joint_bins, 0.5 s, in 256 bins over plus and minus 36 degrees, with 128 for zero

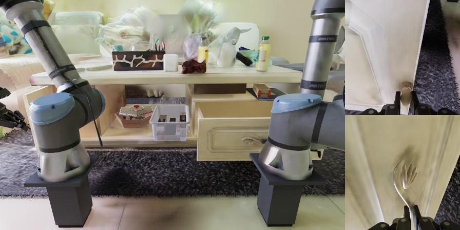R joints -131 -120 -150 -158 206 -138, 193 -375 110, 71 57 -41, -50 0 -86, 8. L joints -12 -117 -106 -95 74 166, 274 655 150, 11 -75 -65, -99 -15 0, 17. Camera -570 -3 493, 94 1 -33, 0 -100 -1

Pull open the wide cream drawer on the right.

128 128 128 128 128 128 84 128 128 128 128 128 128 164
